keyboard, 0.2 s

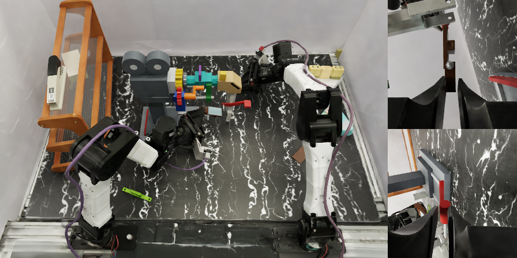R 124 836 675, -84 48 23, 50 87 1, 13. L -2 826 563, 79 20 58, -25 97 1, 13. Camera 921, -3 85 52, 100 4 0

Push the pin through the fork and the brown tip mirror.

R> a4 r1 w3 x13 L> a1 f1 w1 q1 x13
